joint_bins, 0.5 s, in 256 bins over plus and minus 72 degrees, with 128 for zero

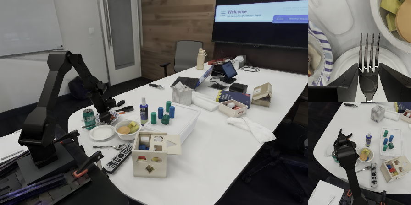R joints 36 137 80 -24 16 59, 376 217 79, 28 -13 -95, -41 -91 1, 21. Camera -63 -586 617, 64 63 -44, 70 -72 -1

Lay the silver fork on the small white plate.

127 140 130 137 128 127 0
